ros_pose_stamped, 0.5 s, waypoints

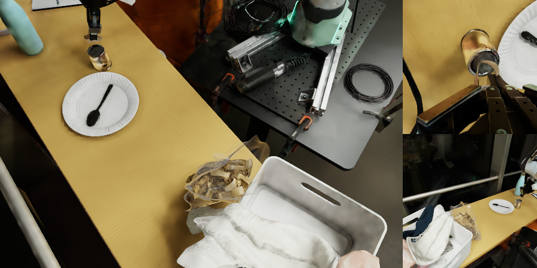R 466 -477 126, 30 -6 -95, 61 78 15, 3. Camera 851 221 919, -36 -28 -89, -61 79 0
pose: {position: {x: 0.4661, y: -0.4775, z: 0.1263}, orientation: {x: 0.331, y: 0.931, z: 0.025, w: 0.153}}
gripper: {position: 0.0035}

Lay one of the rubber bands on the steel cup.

pose: {position: {x: 0.4691, y: -0.4796, z: 0.1105}, orientation: {x: 0.329, y: 0.930, z: 0.033, w: 0.162}}
gripper: {position: 0.0001}
